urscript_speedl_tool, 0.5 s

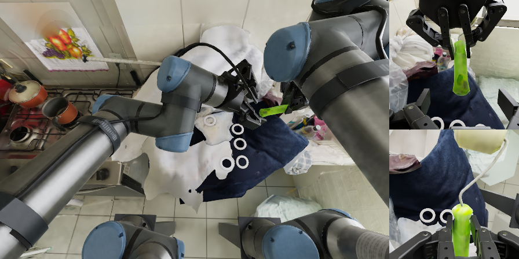R 287 448 315, 9 99 -13, 14 -14 -98, 26. L 191 435 300, 80 59 12, 15 0 -99, 88. Camera 901, -1 88 47, 100 1 0

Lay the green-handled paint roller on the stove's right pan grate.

speedl(in_tool([0.000, 0.000, 0.000, 0.00, 0.00, 0.00]), a=5) # right
rq_move(254) # right
speedl(in_tool([0.003, -0.003, 0.048, 0.00, -0.01, 0.00]), a=5) # left
rq_move(115) # left
